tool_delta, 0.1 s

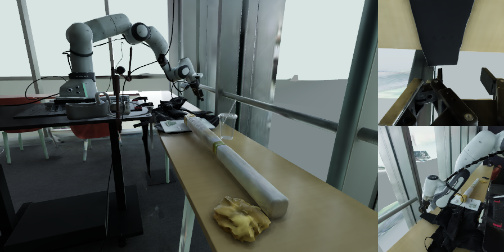R 97 260 1651, 40 91 14, -34 0 94, 59. Camera 372, 0 28 96, 100 0 0

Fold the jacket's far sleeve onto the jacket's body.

R507502549500488500499
